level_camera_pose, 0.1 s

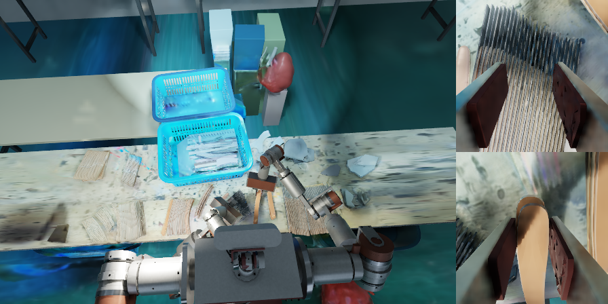R 149 1349 520, -3 98 -18, 97 -1 -23, 22. L 11 1307 428, 35 85 39, 74 0 -67, 31. Camera 1402, -1 86 51, 100 2 0
R537837380497598482597499477022 L503827357535585539574500433031

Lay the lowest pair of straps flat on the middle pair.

R547838384499598481599499489000 L503827357535585539574500433030
